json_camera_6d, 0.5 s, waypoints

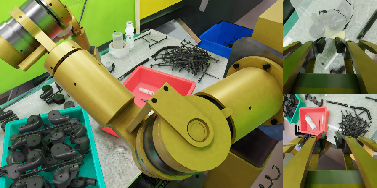R 238 -336 881, -29 86 42, 30 -34 89, 24. L -203 -75 1043, 2 39 92, 100 4 -3, 29. Camera 670, 1 -74 -67
{"right": {"position": [0.238, -0.336, 0.881], "rotation": [-0.912, -0.379, 0.157, 0.295, -0.339, 0.893], "gripper": 0.024}, "left": {"position": [-0.203, -0.075, 1.043], "rotation": [0.049, -0.922, 0.385, 0.999, 0.038, -0.035], "gripper": 0.029}}

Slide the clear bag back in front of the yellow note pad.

{"right": {"position": [0.238, -0.336, 0.880], "rotation": [-0.912, -0.380, 0.157, 0.295, -0.338, 0.894], "gripper": 0.025}, "left": {"position": [-0.190, -0.078, 1.050], "rotation": [-0.075, -0.915, 0.395, 0.995, -0.043, 0.089], "gripper": 0.030}}
